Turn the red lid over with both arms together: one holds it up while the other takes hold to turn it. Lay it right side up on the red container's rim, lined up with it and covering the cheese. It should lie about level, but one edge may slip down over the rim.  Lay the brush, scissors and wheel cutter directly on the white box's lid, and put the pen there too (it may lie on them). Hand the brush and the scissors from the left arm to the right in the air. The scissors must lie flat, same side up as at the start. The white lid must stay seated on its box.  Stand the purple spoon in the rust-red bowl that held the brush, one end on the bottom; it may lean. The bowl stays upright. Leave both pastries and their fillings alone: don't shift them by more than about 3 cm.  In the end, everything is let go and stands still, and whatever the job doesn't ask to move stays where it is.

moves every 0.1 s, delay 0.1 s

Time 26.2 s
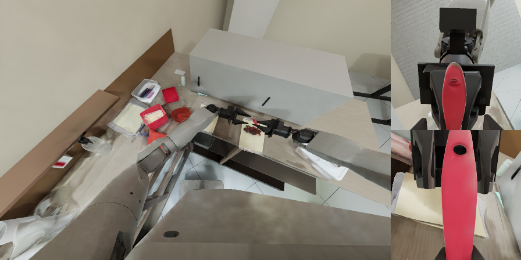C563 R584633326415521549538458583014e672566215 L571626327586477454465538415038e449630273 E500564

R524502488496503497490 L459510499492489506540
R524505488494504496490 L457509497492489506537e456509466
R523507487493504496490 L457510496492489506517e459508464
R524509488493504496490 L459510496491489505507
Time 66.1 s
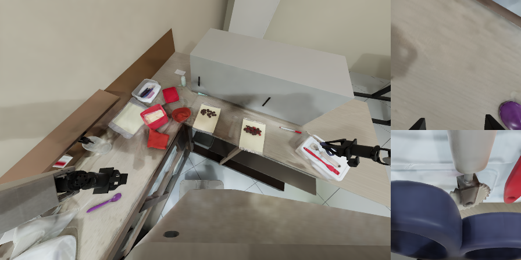C563 R692654296466580550418501442033e675530206 L401653255512599502507502400039e360512198 E500564

R536497491 L468499475499492501500e509475496
R533498491499499500490 L468500475500492501500e508476498
R531498491 L467500472499492502500
R531499491499500500490 L468500472498492502500
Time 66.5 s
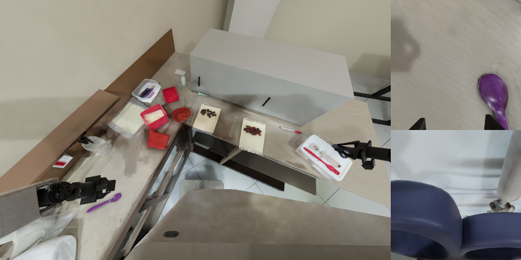C563 R705653293465580548419500441033e675533206 L389654245510599502517501402039e363505196 E500564

R525499493 L469499477499492502500
R519499494499499500490 L468499478499492502500
R509499497 L468499476499492501500
R503499499 L468499476500492501500
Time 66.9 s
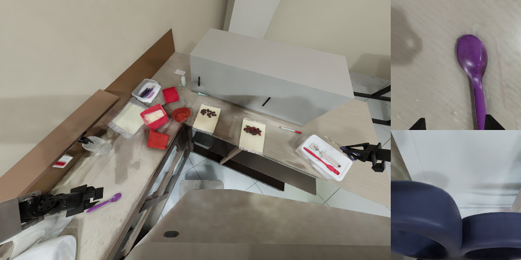C563 R712653290464581547420499441033e675536207 L377655237509600502528500404039e365500194 E500564

R501498501 L469499478500492502500e503487508
R501498501 L477499483500494502500e502488513
R501498500e500494504 L482499482498496501500
R501498500e500494504 L484499484498496501500
